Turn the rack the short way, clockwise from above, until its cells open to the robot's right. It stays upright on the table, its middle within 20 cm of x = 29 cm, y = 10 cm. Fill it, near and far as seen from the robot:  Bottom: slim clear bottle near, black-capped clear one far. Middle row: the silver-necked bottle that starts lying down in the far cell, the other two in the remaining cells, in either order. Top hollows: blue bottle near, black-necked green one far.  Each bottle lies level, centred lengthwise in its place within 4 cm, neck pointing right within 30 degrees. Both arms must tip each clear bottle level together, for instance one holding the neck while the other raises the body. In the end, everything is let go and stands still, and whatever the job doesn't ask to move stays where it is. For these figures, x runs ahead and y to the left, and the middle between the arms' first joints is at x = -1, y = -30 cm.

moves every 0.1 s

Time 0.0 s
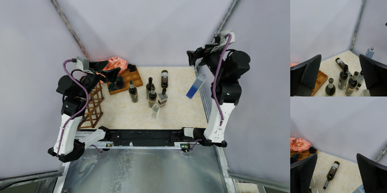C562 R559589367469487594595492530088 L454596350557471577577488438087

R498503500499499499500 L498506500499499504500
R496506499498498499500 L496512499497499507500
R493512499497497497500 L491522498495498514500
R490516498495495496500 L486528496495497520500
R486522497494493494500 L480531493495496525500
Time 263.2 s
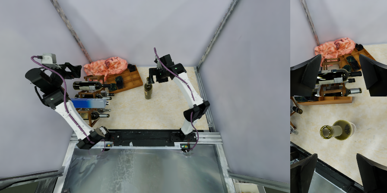C562 R510670375452576544587534536087 L390612366511498599599498489087

R484486524528491488500
R484487523526492488500
R485487521524493490500
R487487519522494491500
R491489517517496494500
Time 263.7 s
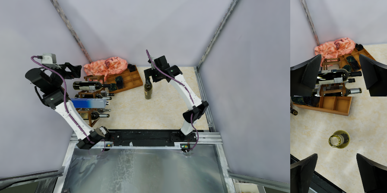C562 R505668379454571553585517551087 L390612366511498599599498489087

R491489515516497495500
R490489514515497495500
R488489512515497495500
R487489511514496496500
R488491510513497496500
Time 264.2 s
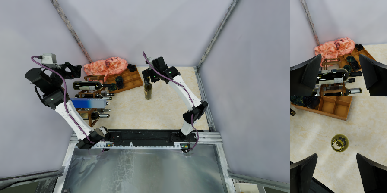C562 R503667379454569557583509556087 L390612366511498599599498489087

R492492510511498497500
R493491510510499498500
R494490510509500499500
R495490510508500499500
R495491509508500499500
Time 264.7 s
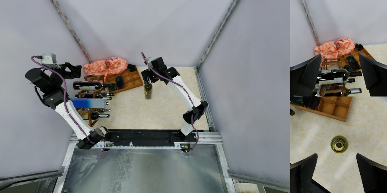C562 R502667380455568558582506557087 L390612366511498599599498489087

R495491509508500499500
R495492508507500499500
R497494506505501500500
R499496504
R500498503
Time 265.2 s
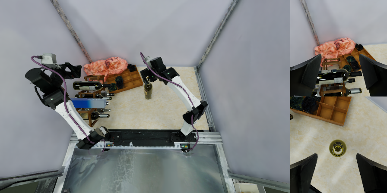C562 R501665382455564562582502557087 L390612366511498599599498489087

hold
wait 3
R498507501
R496513504501499501500
R493523507
R492530509502499502500
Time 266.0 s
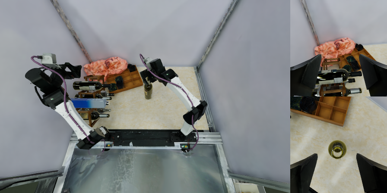C562 R500670383456564563582501557087 L390612366511498599599498489087

R491530510
R491530510502499502500
R494524507502499502500
R496521505501500501500
R497514502
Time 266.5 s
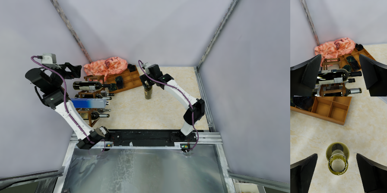C562 R499683385456565562582501557087 L390612366511498599599498489087

R498506501
R498500502
hold
R500502500499499501460
R500502499499499500460
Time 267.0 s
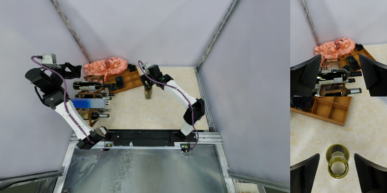C562 R498683385456564563582501557063 L390612366511498599599498489087

R500503499499499500460
R501502499499500500460
R501502499499500500460
R500501499499500500471
R500501499499500500472
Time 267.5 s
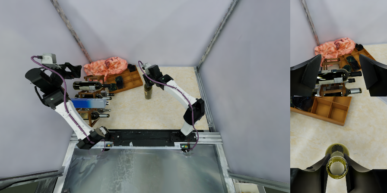C562 R498683385456564563582501557029 L390612366511498599599498489087

R500501499499500500472
R501501499499500500472
R503497496498500499490
R505492493497500498490
R504482493497499498490
R504472494497499498490
R501462499500500500490
R495453507504500503490
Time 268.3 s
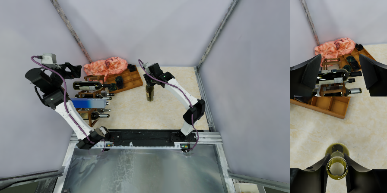C562 R501679382458570558582501557029 L390612366511498599599498489087

R491454512507500506490
R491459514508500506490
R492471512506500505490
R492480511505500504490
R492485510505501503490
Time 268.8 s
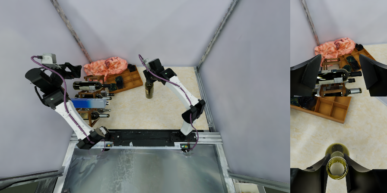C562 R500671382457568560582501557029 L390612366511498599599498489087

R492485510505501504490
R493483511506501504490
R492482512507500505490
R493482511506500504490
R494485510506500504490
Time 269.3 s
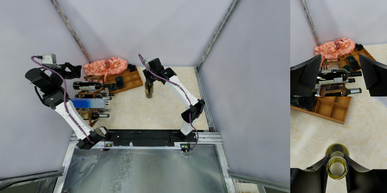C562 R499670383456567560582501557029 L390612366511498599599498489087

R495488508505501503490
R497493505503501502490
R499497502
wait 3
R497497501500502504490
R495495503499504508490
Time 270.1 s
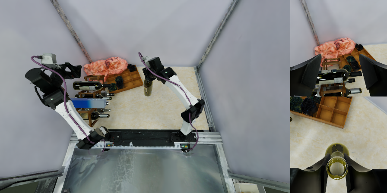C562 R498667385455563563582502557029 L390612366511498599599498489087

R490491505498507515490
R487488507496510521490
R487489507495510522490
R487492506494509521490
R489495504494508519490
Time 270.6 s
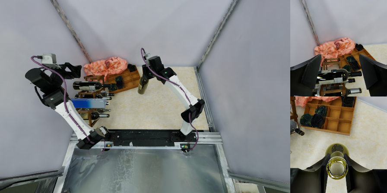C562 R493664388450555567586518548029 L390612366511498599599498489087

R491495505494508518490
R490496507493509521490
R489494509492510525490
R487494511492511528490
R485492511492512529490
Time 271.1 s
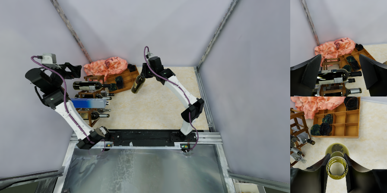C562 R490665391448550569585538536029 L390612366511498599599498489087

R484488511492512531490
R483485511492512532490
R482485512492512533490
R482486512492512533490
R481488512492512533490
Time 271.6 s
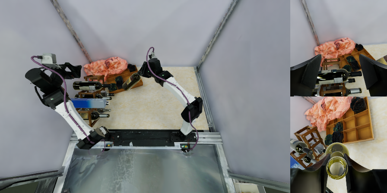C562 R485665394446541573575563519029 L390612366511498599599498489087

R480490513491512533490
R478493514491513533490
R477496515491514534490
R473503513490513532490
R469508509490512531490
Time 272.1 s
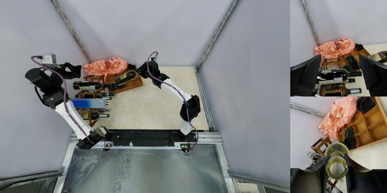C562 R479669399448534578556583501029 L390612366511498599599498489087

R474502505493508525490
R476502501495506521490
R480499500496504518490
R482497500497504516490
R483497500498503515490
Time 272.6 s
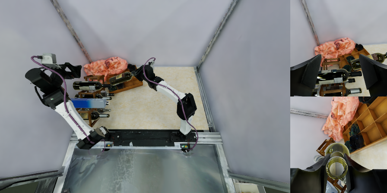C562 R471675399449534579546588492029 L390612366511498599599498489087

R485498499498503513490
R487498498498502512490
R489497498498502512490
R489496498499501511490
R489495498499501511490
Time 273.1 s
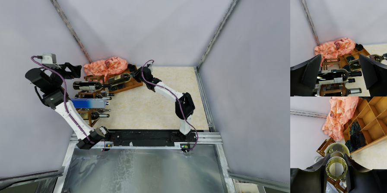C562 R468679399449535579544589489029 L390612366511498599599498489087

R489496498499501511490
R490494498499501510490
R491492498499501510490
R493491499500501510490
R495489499500501510490
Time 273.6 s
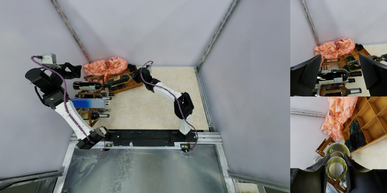C562 R467681399449536578543589488029 L390612366511498599599498489087

R495488499500501510490
R495487499500501510490
R495487499501501509490
R496488499501500508490
R497489499501500506490
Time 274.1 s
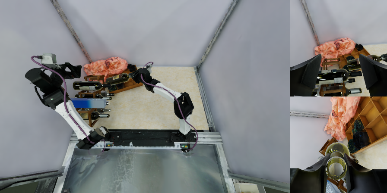C562 R466680399448533579537592487029 L390612366511498599599498489087

R499491499501500503490
R500493499
R501495499
R501496499
R501496499
R501496499
R501496499
R501496499
R501496499
R501496499
R501496499
R501496499
R501496499
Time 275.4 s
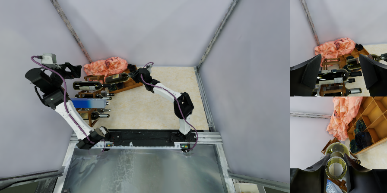C562 R465679399447531579535593487029 L390612366511498599599498489087

R495500499500498500490
R489503499
R483508499500497499490
R478513500499497499490
R475518501499497499490
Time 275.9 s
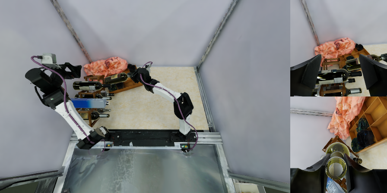C562 R463676398445530578535593489029 L390612366511498599599498489087

R475526504497497498490
R479530507497498497490
R481528509497499498490
R485521510
R486514511499500500490
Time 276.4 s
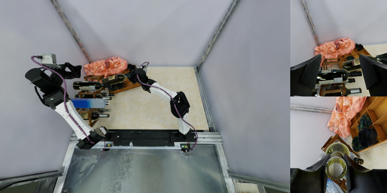C562 R457679398443530577536593490029 L390612366511498599599498489087

R487509509500500500490
R487507508501500501490
R487508505
R485508504500499501490
R484506502
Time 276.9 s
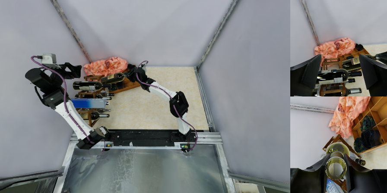C562 R456677399443529577536593491029 L390612366511498599599498489087

R482504501501499502490
R480499501502499505490
R478495502503499507490
R477501504502499510490
R476507505502499511490
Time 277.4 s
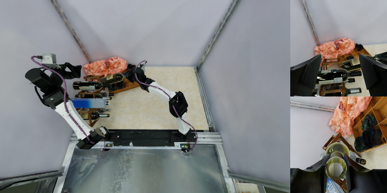C562 R454677398442529576537593493029 L390612366511498599599498489087

R476508505502499512490
R477510503501499511490
R480512501500499511490
R482512500499499510490
R484513499499499510490
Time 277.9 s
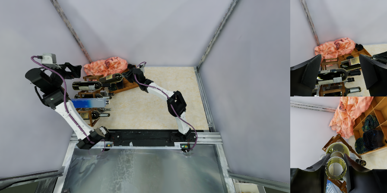C562 R452680400441527577534594494029 L390612366511498599599498489087

R484515499498499509490
R484516498498499509490
R485517498498499509490
R485515498498499508490
R485514498498499508490
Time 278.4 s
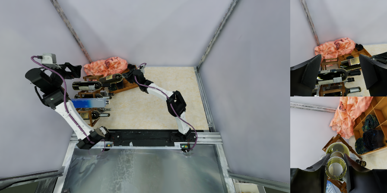C562 R452681400441526577533594494029 L390612366511498599599498489087

R485512498498499507490
R485512498498499507490
R485512498498499507490
R485512498498499507490
R486510498498499507490
R491505498499499505490
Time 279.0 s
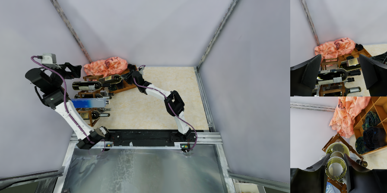C562 R448686400440525576529595491029 L390612366511498599599498489087

R496498499501499504490
R500492500502499502490
R501490501502499502490
R501490501502499502490
R500490501502499502490
R500490501
R500490501502499502490
R500490501502499502490
R500490501
R500490501
R499496501502499505490
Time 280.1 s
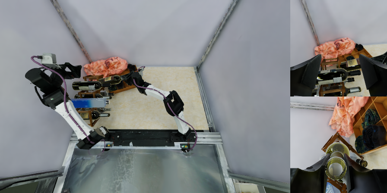C562 R448687399440526576528595490029 L390612366511498599599498489087

R498501501502499508490
R497508501502499513490
R496514501502499517490
R495517502501500520490
R493517502501500521490
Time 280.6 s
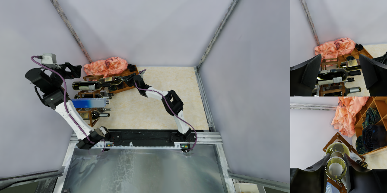C562 R448693400437518576518598491029 L390612366511498599599498489087

R493518501500500521490
R493517501500500520490
R493519501499501518490
R493520501499502517490
R487522500499502515490
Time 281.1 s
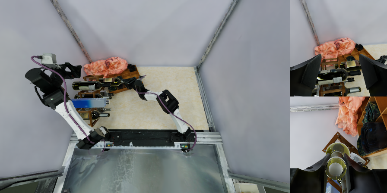C562 R445702400435508575500599490029 L390612366511498599599498489087

R482525500498503513490
R474523500498503510490
R467518501499503507490
R469510502500504504490
R473506501500504502490
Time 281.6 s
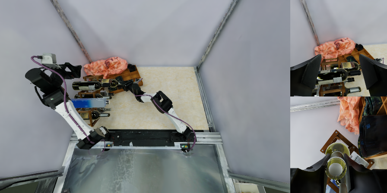C562 R436708400433501574489599489029 L390612366511498599599498489087

R477504501499505500490
R478503501499505499490
R478506501498505498490
R478510500497505497490
R473512501497504494490
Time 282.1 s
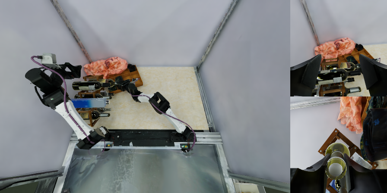C562 R428707401432501573489599489029 L390612366511498599599498489087

R468514501496503492490
R463507502497503492490
R460500501499502492490
R463497498500502494490
R470495497501502496490
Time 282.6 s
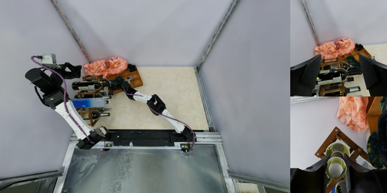C562 R417705402431504572493599488029 L390612366511498599599498489087

R482498497501503497490
R489500497501504498490
R494501497501504498490
R495501497501504498490
R495501498501504499490
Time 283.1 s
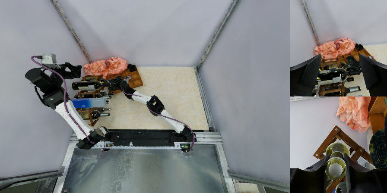C562 R413704402430504572494599488029 L390612366511498599599498489087

R495501497501504499490
R496501498501504499490
R498502499501503499490
hold
R501500503
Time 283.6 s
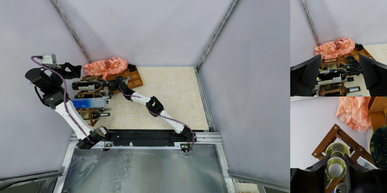C562 R411705401432504573494599489029 L390612366511498599599498489087

R502500503
R502500503
R502500503
R502500503
R502500503
R502500502
R502500502
R500504502
R499507502
R497511502
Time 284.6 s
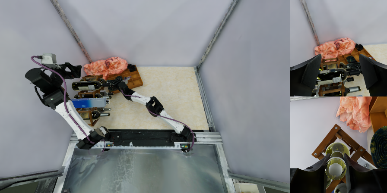C562 R411704401432503573494599490029 L390612366511498599599498489087

R496515501
R495518500
R496520500
R498519501498501498490
R500516502498501498490
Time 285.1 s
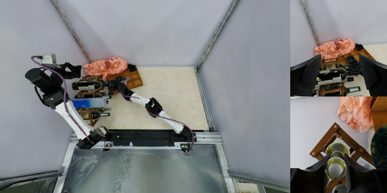C562 R409705400432501573493599491029 L390612366511498599599498489087

R501516503498501497490
R501516503498501497490
R501516503497501497540
R501516503497501497540
R501516502497501497540
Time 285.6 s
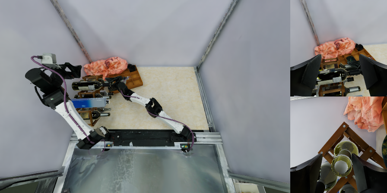C562 R409700401432495573486599493065 L390612366511498599599498489087

R501535502496500490523
R500546503494500487518
R500546503494500487512
R500544502494500487500
R500540502495500488500
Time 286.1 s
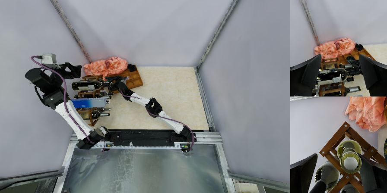C562 R409700401432495573485599493087 L390612366511498599599498489087

R500536502495500489500
R501527502496500491500
R501521502497500494500
R501510501500500498500
R500500500502500502500
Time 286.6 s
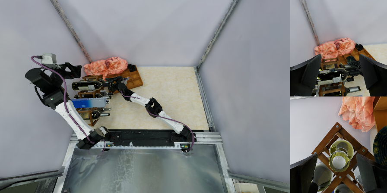C562 R409704400432499573490599492087 L390612366511498599599498489087

R508498497
R517497494502499503500
R529499491500499501500
R536500489
R542503491497500499500
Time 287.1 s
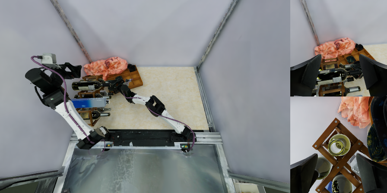C562 R416708395430501572493599492086 L390612366511498599599498489087

R544502494498501499500
R545480496
R541443496505500508500
R525417499509500514500
R511408502511499517500
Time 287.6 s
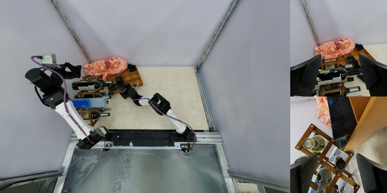C562 R432720391433517572505598482086 L390612366511498599599498489087

R501420504511500517500
R507442500508499512500
R515451499506500509500
R521449497505500509500
R522439500507501510500
